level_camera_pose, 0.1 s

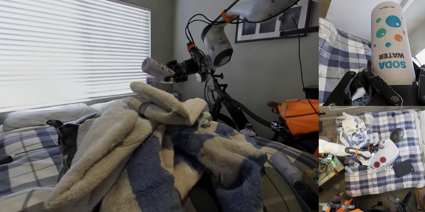R 19 53 828, -94 27 -21, -33 -55 77, 66. Camera 479, 0 24 97, 100 -1 0
R505513457406527479467445577066

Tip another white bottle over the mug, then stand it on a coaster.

R505513457407529479466446577025
